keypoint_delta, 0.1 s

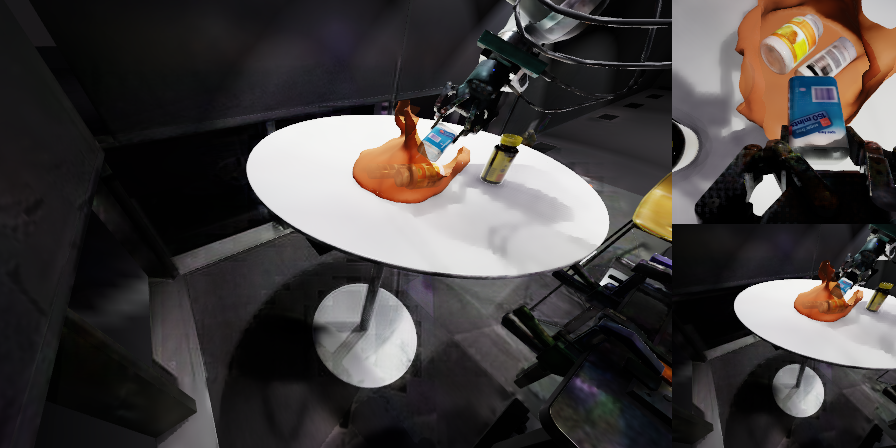R 272 173 583, -54 80 -25, -77 -35 53, 58. Camera 259, 2 62 78, 100 -4 0

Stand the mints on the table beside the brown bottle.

R512479503470488527527508468
